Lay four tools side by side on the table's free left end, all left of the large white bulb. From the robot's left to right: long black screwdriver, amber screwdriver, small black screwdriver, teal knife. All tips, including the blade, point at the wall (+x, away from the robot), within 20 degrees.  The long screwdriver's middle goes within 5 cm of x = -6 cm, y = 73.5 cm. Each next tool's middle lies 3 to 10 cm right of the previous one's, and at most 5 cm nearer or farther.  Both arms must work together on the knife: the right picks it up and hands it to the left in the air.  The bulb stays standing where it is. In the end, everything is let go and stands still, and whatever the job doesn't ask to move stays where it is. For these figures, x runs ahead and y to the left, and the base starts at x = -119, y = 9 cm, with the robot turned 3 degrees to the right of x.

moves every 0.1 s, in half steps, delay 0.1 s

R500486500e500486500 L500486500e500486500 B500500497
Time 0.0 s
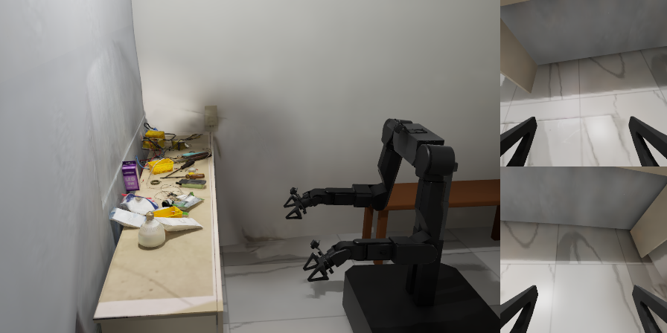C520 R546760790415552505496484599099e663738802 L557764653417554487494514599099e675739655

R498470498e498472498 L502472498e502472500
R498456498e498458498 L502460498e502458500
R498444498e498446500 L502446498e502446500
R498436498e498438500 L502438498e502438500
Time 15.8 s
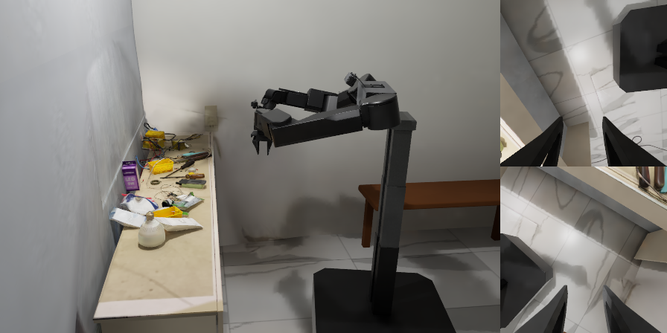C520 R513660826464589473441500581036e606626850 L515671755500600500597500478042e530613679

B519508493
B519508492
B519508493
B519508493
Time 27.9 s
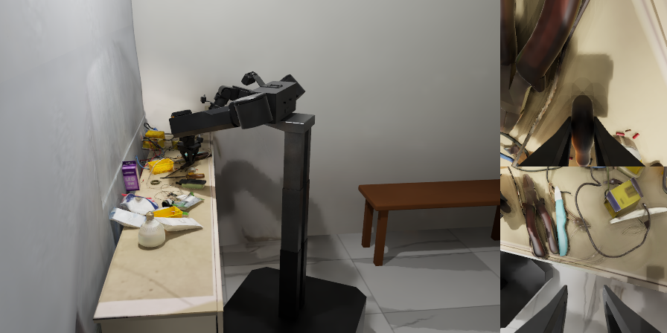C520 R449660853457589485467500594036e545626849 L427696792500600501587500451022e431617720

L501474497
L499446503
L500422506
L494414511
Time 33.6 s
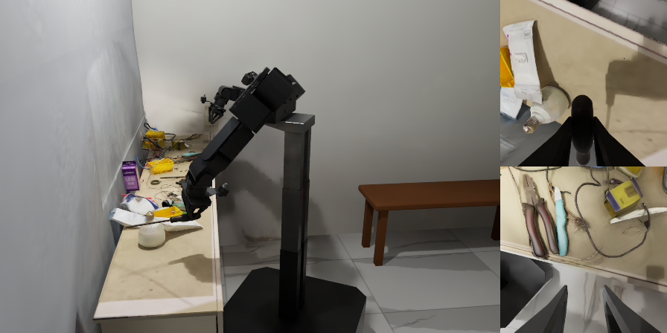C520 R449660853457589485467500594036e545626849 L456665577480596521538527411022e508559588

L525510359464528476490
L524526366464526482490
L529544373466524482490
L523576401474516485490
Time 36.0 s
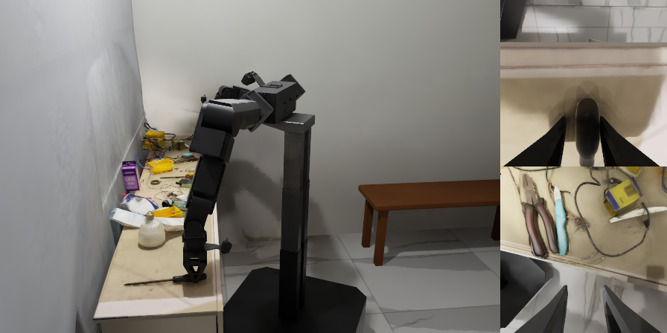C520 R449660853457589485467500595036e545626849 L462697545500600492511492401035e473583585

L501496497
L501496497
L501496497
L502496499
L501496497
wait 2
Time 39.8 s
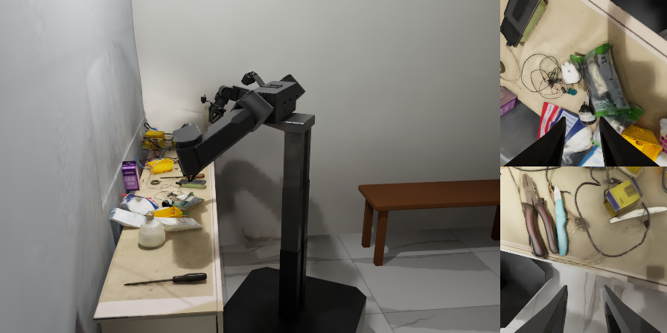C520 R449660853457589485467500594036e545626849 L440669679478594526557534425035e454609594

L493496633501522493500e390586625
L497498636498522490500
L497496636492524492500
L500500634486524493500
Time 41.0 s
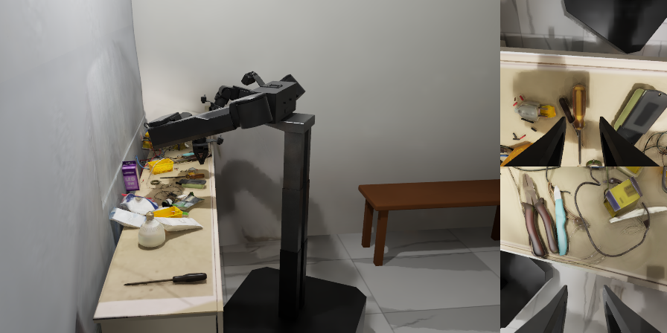C520 R449660853457589485467500595036e546626849 L445680752501600501514501401035e416616684

L494516511
L504508505
L507496506
L505494507
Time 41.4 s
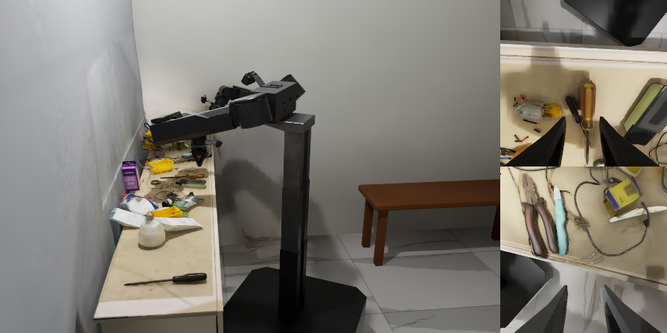C520 R449660853457589485467500595036e546626849 L443683753500600500515500401035e416615689

L505494507
L505494507
L502496506
L502496504
L501496502
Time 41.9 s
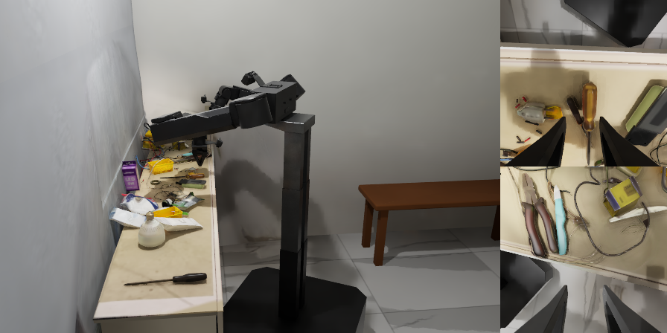C520 R449660853457589485467500595036e546626849 L444682753500600500514500401035e417617689

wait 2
L501516493
L503536486500498500500
L508552483
L505554485e506536484
L496540491e504520490
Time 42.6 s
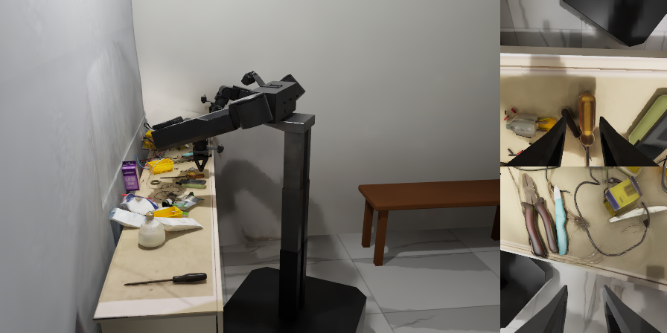C520 R449660853457589485467500595036e546626849 L446691752500600501513501401035e418622688

L492530491
L492522492
L501520493
L497508497
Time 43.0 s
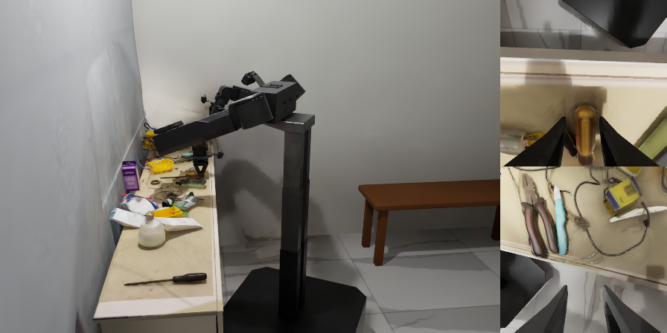C520 R449660853457589485467500595036e546626849 L445696751499600500514500401035e419625688

L497502499
hold
hold
L497500497
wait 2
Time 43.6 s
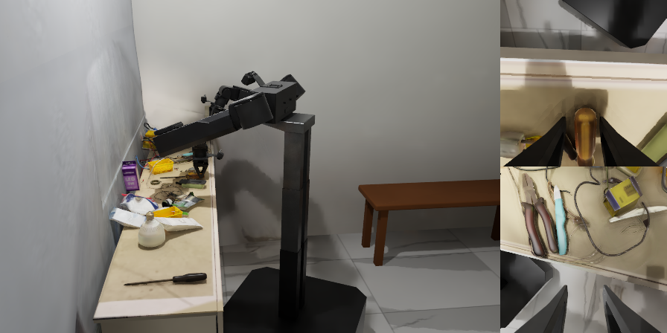C520 R449660853457589485467500595036e546626849 L445696751500600500514500401035e419626688

L497498497
L497498497
hold
hold
hold
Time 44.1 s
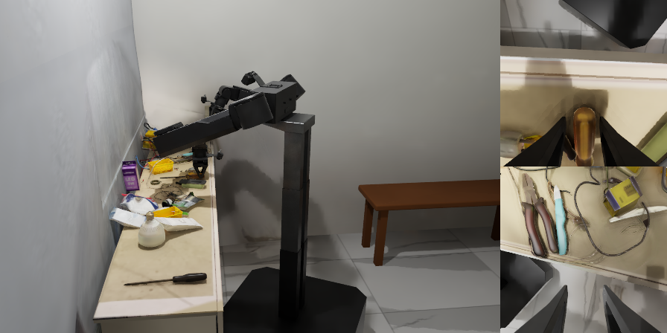C520 R449660853457589485467500595036e546626849 L445697751500600500515500401035e419626687

hold
L500498500502500499464
L500498500502500499464
L502498499500500500480
L504498498500500500482
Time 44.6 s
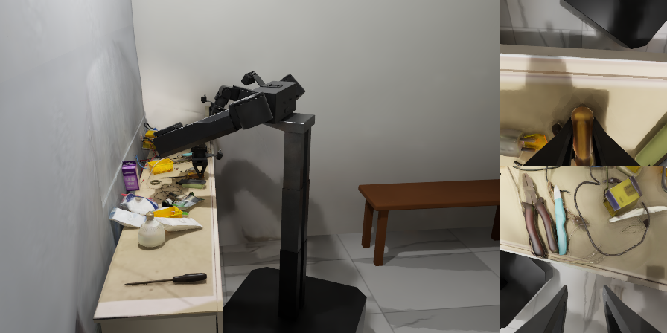C520 R449660853457589485467500595036e546626849 L444697751500600501515501401018e419627687

L504498500500502500482
L502498499500502500482
L502486499
L502474499
L500450500
L494424502
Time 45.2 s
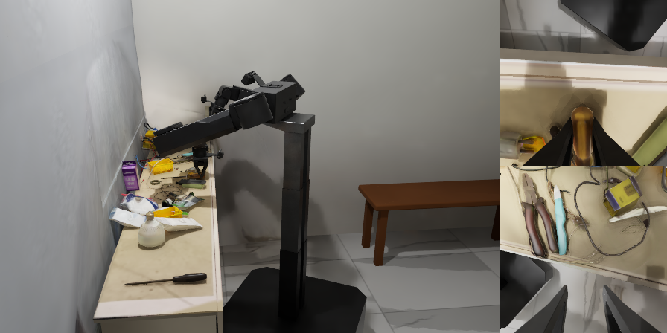C520 R449660853457589485467500595036e546626849 L446694750503600499516499401018e418623687

L489426505502504506490
L494440501
L498470496e494458502
L497486497e496474502
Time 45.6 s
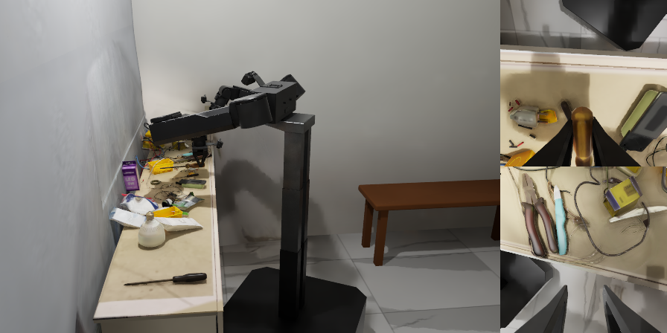C520 R449660853457589485467500595036e546626849 L445683751502600500515500401018e416614688

L497494497
L499494498
L500494500
L498494501
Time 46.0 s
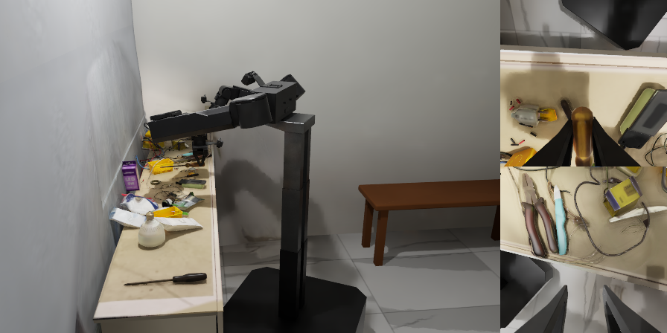C520 R449660853457589485467500595036e546626849 L445682751502600500515500401018e416612688

L496494502
L498496501
hold
hold
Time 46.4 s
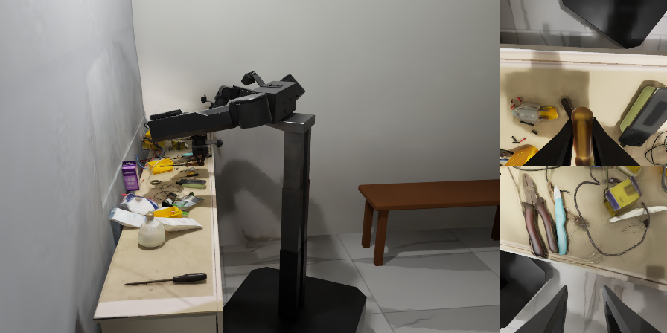C520 R449660853457589485467500595036e546626849 L445682751501600500514500401018e415611686

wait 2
L499482494503498501490
L496466486504496500490
L492454456513492501490
L487452434522486501490
L489456403529484501490
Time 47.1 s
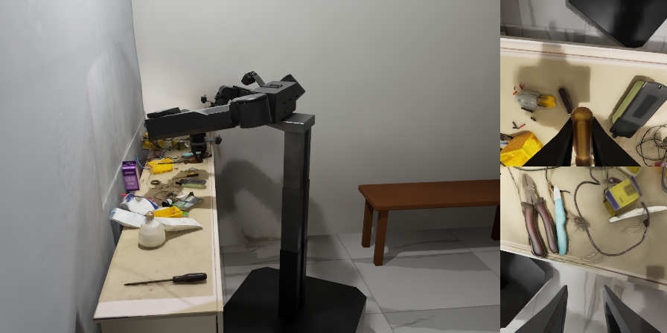C520 R449660853457589485467500595036e546626849 L442675744498600509522509403018e415609673

L493462392531482502490
L509474383530484500490
L507478384529484503490
L508478386528482503490
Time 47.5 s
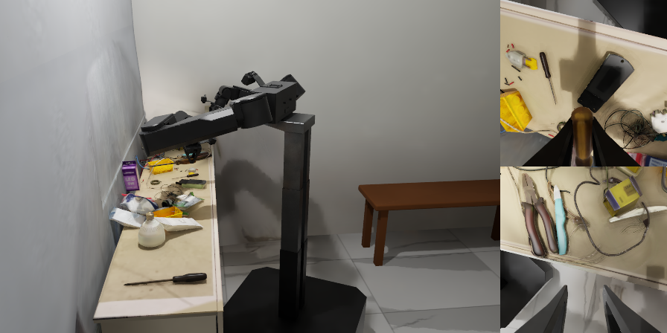C520 R449660853457589485467500595036e546626849 L438669721491595530534531411018e421611637

L505480383524482505490
L509482383519484505490
L509482383516482506490
L512484384511484506490
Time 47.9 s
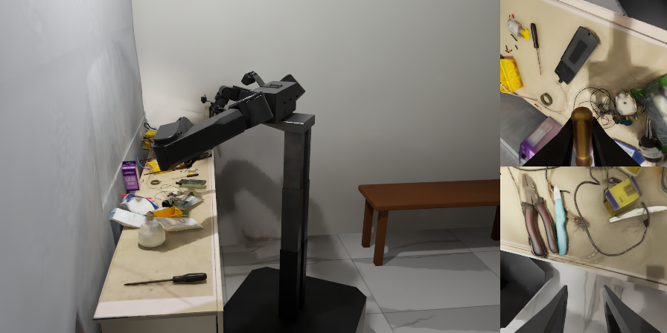C520 R449660853457589485467500595036e546626849 L436666698480588543543547423018e441607606

L516486384508486503490
L518488384503488503490
L521490380497488503490
L526492378494490501490
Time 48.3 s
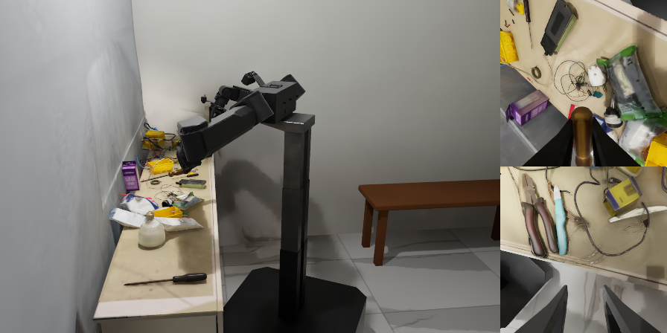C520 R449660853457589485467500595036e546626849 L437662675472584545546554429018e467590588

L533496377490492496490
L533496373487492495490
L532496376487496495490e588390519
L530500366482496493490e573394530
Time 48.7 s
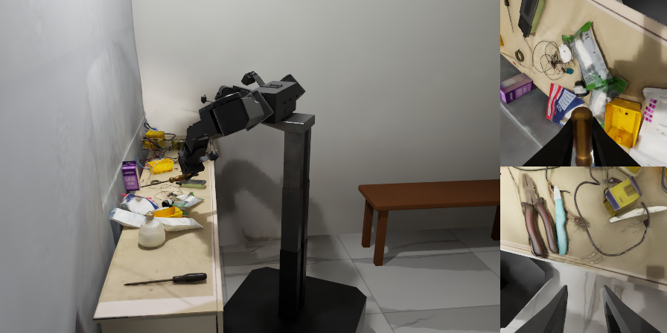C520 R449660853457589485467500595036e546626849 L444660653471586542545551427018e490570585

L527506354478496490490
L518498358482498493490
L518498353479500492490
L518500349477504492490
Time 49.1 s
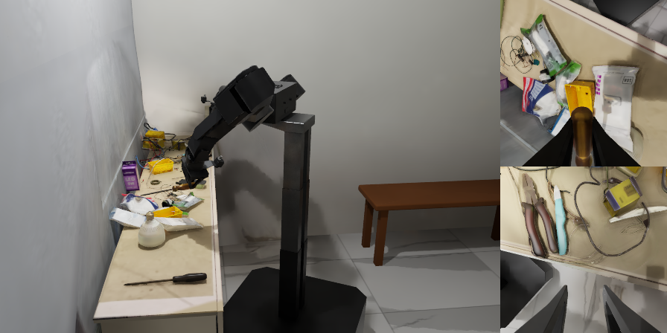C520 R449660853457589485467500595036e546626849 L450660628479592533543539419018e502555590

L519502346476506490490
L519504344478506490490e493470518
L516504343477510492490e481480512
L520508337474512489490
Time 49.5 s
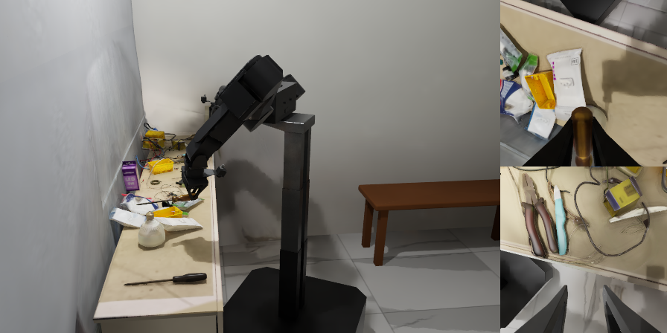C520 R449660853457589485467500595036e546626849 L455661602488596523533526409018e504551593

L517508341476512490490
L517518345477512492490
L517530350477514492490
L512552365480514493490
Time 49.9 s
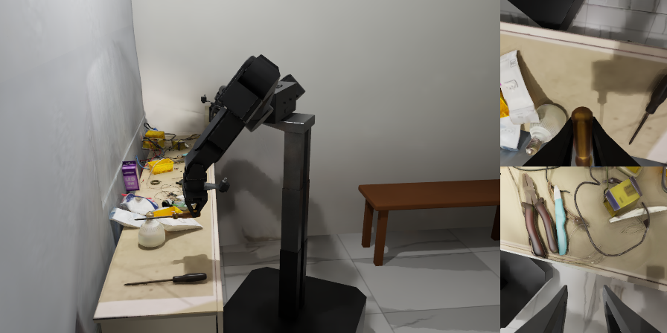C520 R449660853457589485467500595036e546626849 L460665575496599511520511403018e499554591

L507568373481514495490e432562472
L504592407485510495490e419576473
L507606430487504495490
L509594459493502494490
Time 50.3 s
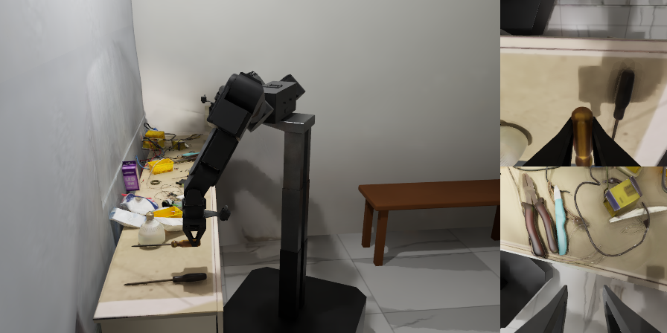C520 R449660853457589485467500595036e546626849 L461683558498600502512502401018e488567587

L500574474
L497550482
L499536483e450534506
L496522486e456522508
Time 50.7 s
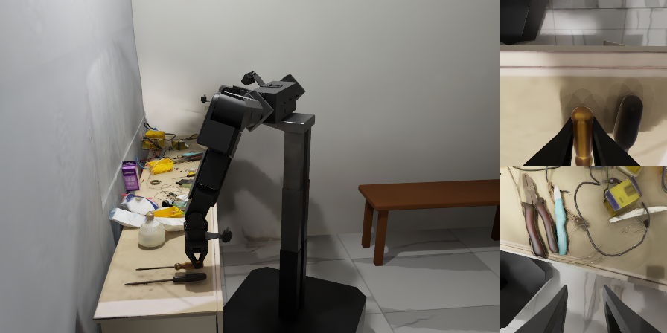C520 R449660853457589485467500595036e546626849 L461695557497600502512503401018e478577585

L506518482495502493490
L495506487
L492506492
L493504494
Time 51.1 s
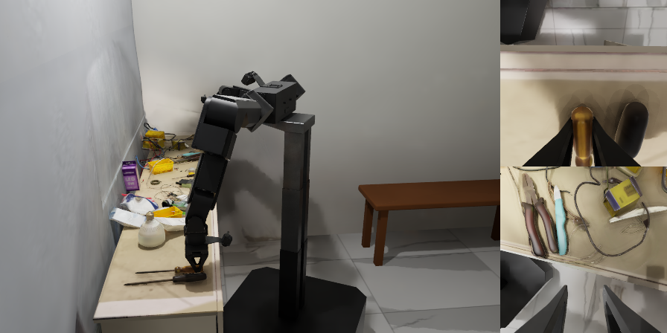C520 R449660853457589485467500595036e546626849 L462696556500600502511502401018e475579586

L493504494
L493504494498500501514
L496504495498500501515
L495504498498500501513
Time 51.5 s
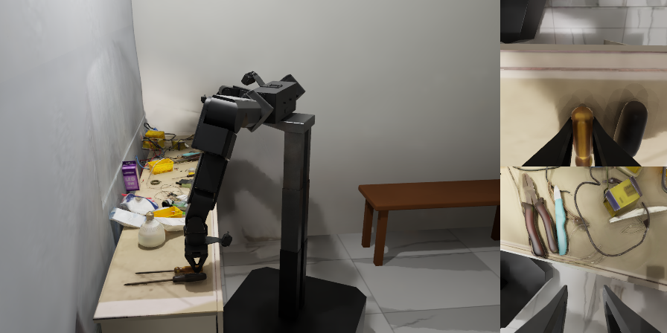C520 R449660853457589485467500595036e546626849 L461697556499600501511502401029e474580586

L499500494
L501496493
L500498496
hold
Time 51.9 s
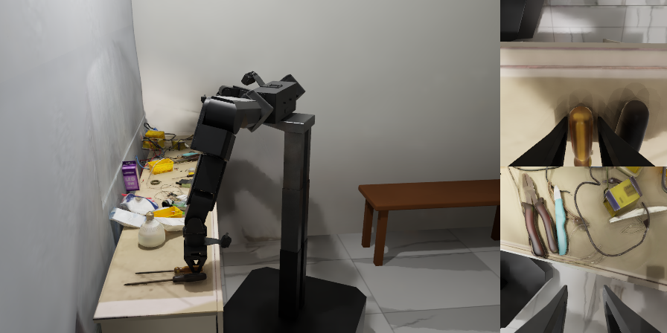C520 R449660853457589485467500595036e546626849 L461697555499600500511501401031e474580586

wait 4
L500492500
L500484500
L500468500
L497452499
L500424504e529434512
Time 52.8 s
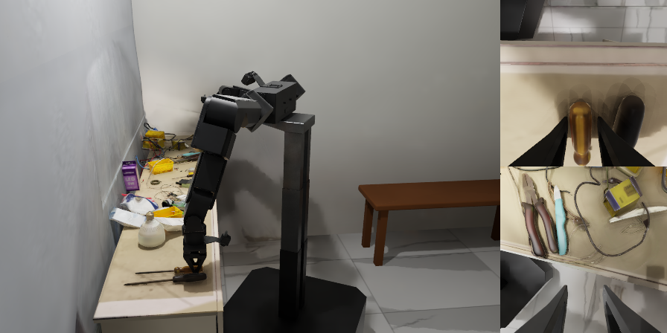C520 R449660853457589485467500595036e546626849 L461693555499600500512500401031e476576586

L497406512503498501500e534418518
L491392536506492504500
L479388559508486509500
L472414599514480512500
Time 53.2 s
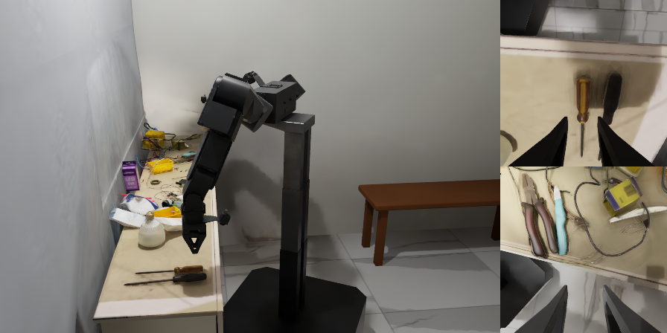C520 R449660853457589485467500595036e546626849 L460673559498600502519502402031e484562590

L466444621517476515500
L466476645523478514500
L467490649523478514500e506466519
L469496648521480513500e498476516
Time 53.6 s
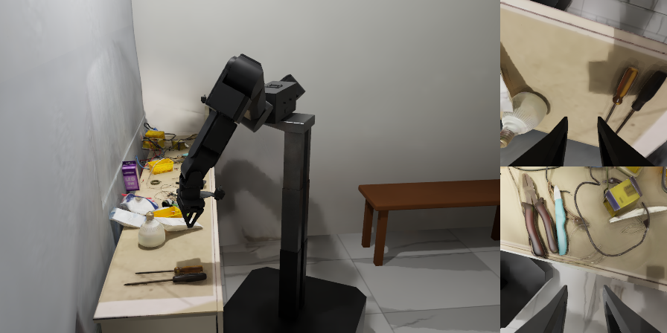C520 R449660853457589485467500595036e546626849 L452667581484598511540517410031e490551594

L476498643517480510500
L469500648519482514500
L468502650521486513500
L466504656523490512500
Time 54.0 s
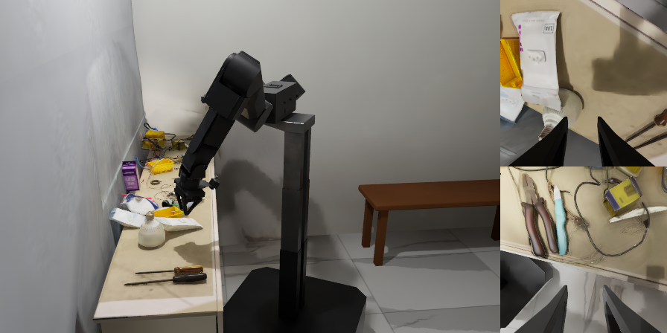C520 R449660853457589485467500595036e546626849 L447668600475596514554526420031e489551595

L465502658523492514500
L468498655523494512500
L469496652522498510500
L467492653524502510500e453562481
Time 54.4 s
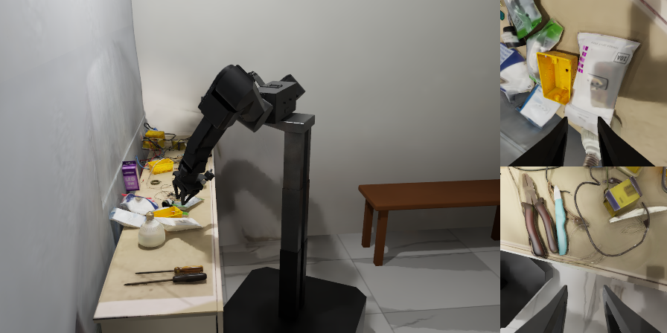C520 R449660853457589485467500595036e546626849 L439670630465591522561540432031e483561590

L470490650524504510500e447572483
L476490643519506505500
L481490645519506503500
L476482647519510505500
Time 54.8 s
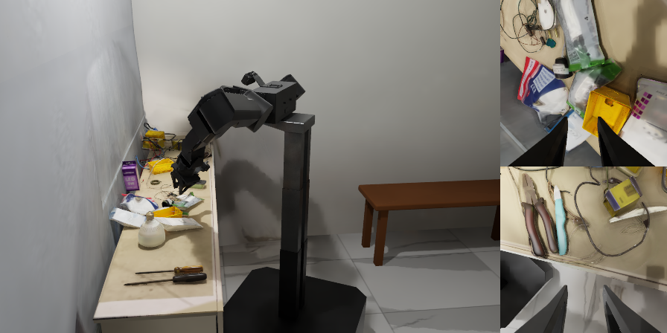C520 R449660853457589485467500595036e546626849 L434671656462587531562548438031e472579588

L479480646518512501500
L477478640512512502500
L478480638509512501500
L474480633506512499500
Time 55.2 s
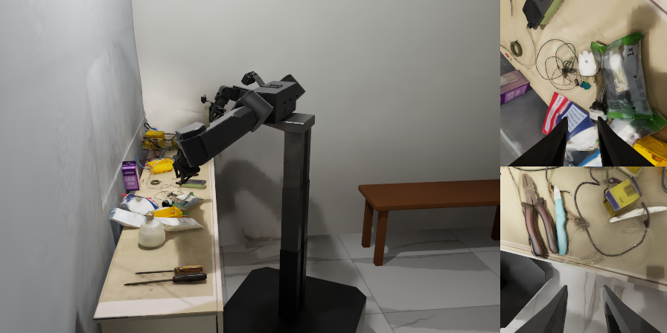C520 R449660853457589485467500595036e546626849 L433671680469587537561549437031e458602592

L475484626500512496500
L477488625496512495500e398588617
L483494624491512493500e400564634
L490498626486512488500
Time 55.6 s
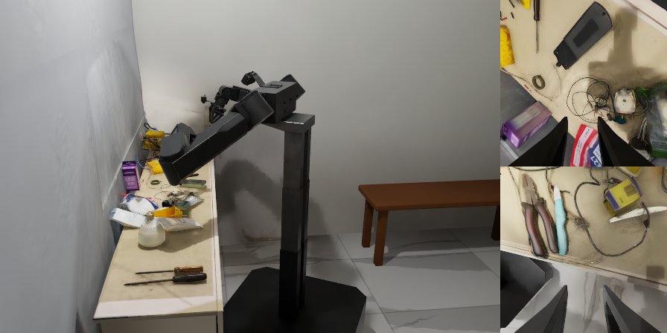C520 R449660853457589485467500595036e546626849 L433670708480591536557541429031e435623616

L489498622481514491500
L491504621476514490500
L492510621474512489500e431446670
L492518619473512492500e447430672
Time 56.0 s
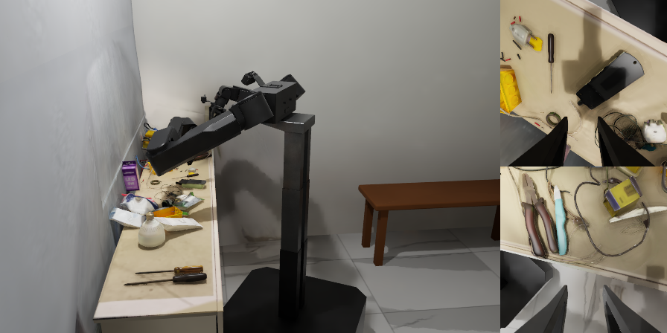C520 R449660853457589485467500595036e546626849 L435672733494597523551523417031e420624649

L488520609468512496500
L492536593472508495500
L490546578477506497500
L485544541484500498500e504466581
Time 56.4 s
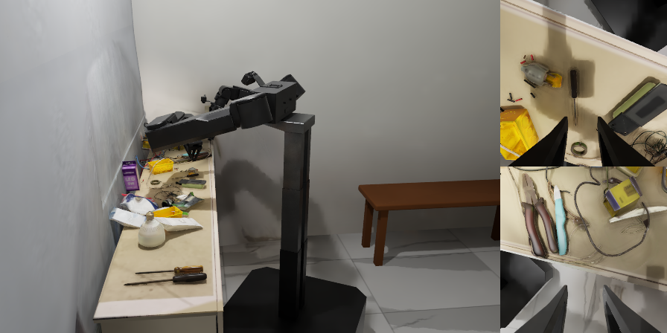C520 R449660853457589485467500595036e546626849 L437678752500600504542504409031e415616678

L483538520492496501500e503464549
L473510503495498509500
L481498502
L492494501
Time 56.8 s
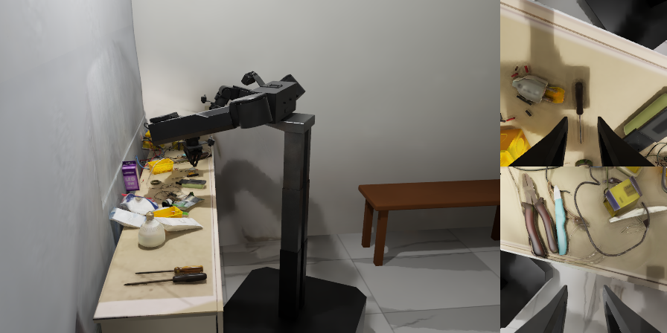C520 R449660853457589485467500595036e546626849 L436684755502600500544499410031e416614686

L492494501
L493494503
L492494501
L492494501
L494494502
L496496502
hold
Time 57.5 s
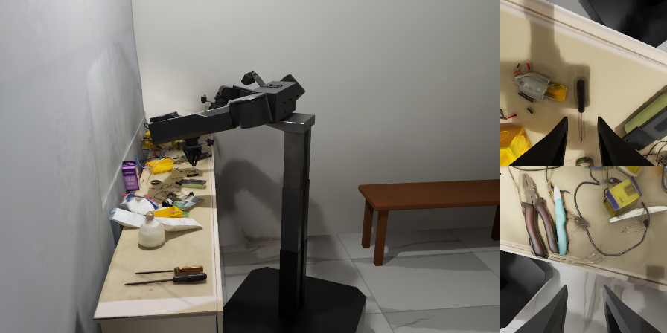C520 R449660853457589485467500595036e546626849 L436684755501600500544500410031e416614687

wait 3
L496516502
L494536501
L497548499
L507558497e509538505
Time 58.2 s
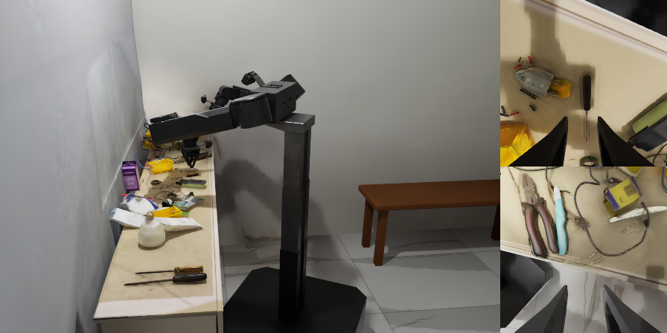C520 R449660853457589485467500595036e546626849 L433689755498600501543502410031e416616687

L509544501e508528508
L506530499
L507526497
L509522496
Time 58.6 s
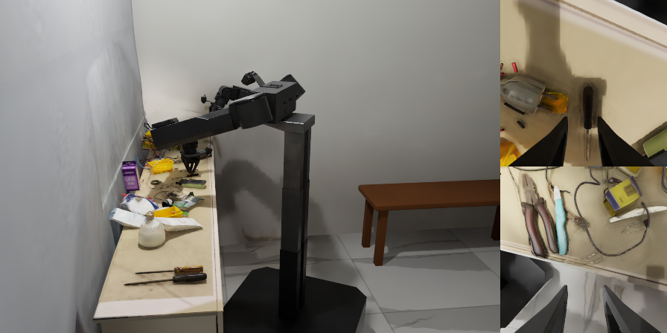C520 R449660853457589485467500595036e546626849 L433695756499600501544502410031e417620688

L508514499
L506506499
L508504499
L508504499
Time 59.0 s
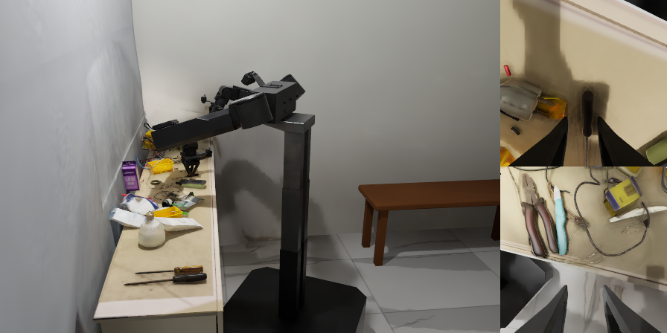C520 R449660853457589485467500595036e546626849 L433697756499600501544501410031e418621688

L508504499
L508504499
L506502499
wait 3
L502498499500500500469
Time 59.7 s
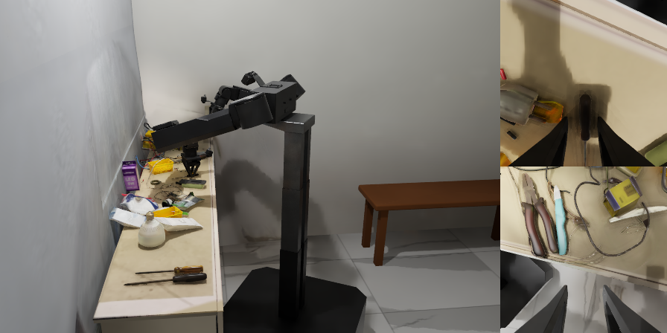C520 R449660853457589485467500595036e546626849 L434697755500600501544501410031e418622688

L502498499500500500469
L502498499500502500483
L500498500500502500491
L500498500500500500491
